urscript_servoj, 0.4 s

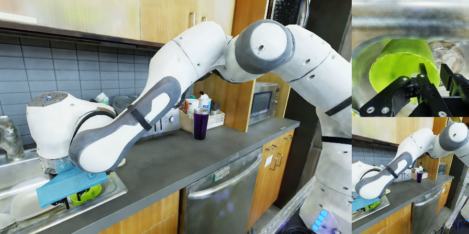R joints 42 53 16 -77 -36 130 72, 486 589 94, 26 -6 -96, -2 100 -6, 26. Camera -28 616 494, 75 -60 -28, -62 -79 4
servoj([0.7319, 0.9301, 0.2830, -1.3381, -0.6334, 2.2670, 1.2606])
rq_move(178)

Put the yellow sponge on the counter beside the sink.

servoj([0.7242, 0.9038, 0.2923, -1.3456, -0.6228, 2.2472, 1.2515])
